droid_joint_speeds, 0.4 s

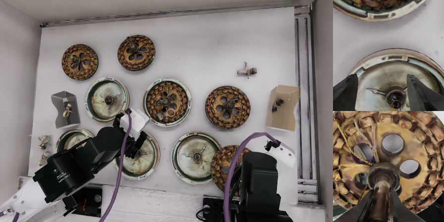R joints -1 58 53 -69 8 30, 163 -309 140, 26 -17 -95, -54 -84 0, 14. L joints -50 96 80 -42 -8 -10, 267 7 146, 44 -33 -84, -62 -79 -1, 46. Camera 292 -197 698, 9 19 -98, 2 -98 -19

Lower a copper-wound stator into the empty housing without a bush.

[0.85, 0.12, 0.08, -0.02, 0.29, 0.72, 1.00, 0.00, 0.00, 0.00, 0.00, 0.00, 0.00, 0.49]
